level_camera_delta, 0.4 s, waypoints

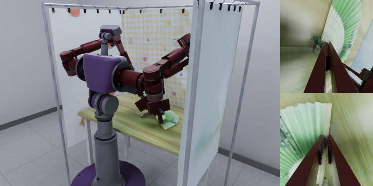R 152 717 1348, 14 97 -21, -90 4 -43, 7. L 115 709 1462, 57 80 -21, 75 -60 -26, 0. Camera 741, 0 34 94, 100 0 0

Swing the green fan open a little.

R502500502500500500495 L500500500
